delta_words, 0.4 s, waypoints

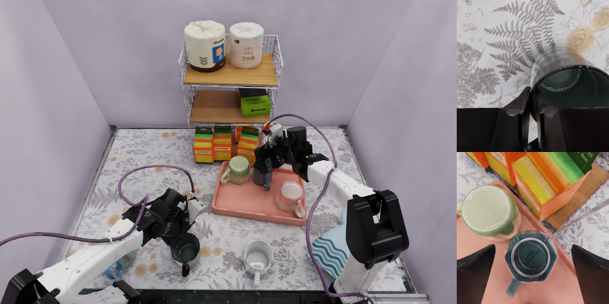R 133 716 564, -56 52 64, 76 0 66, 90. L -162 785 288, 27 92 28, 71 1 -71, 7. Camera 862, 0 77 64, 100 0 0

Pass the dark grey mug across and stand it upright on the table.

R left 2 down 9 near 2 tipleft 1 L left 2 down 4 near 6 tipnear 2 tipleft 1 open 27
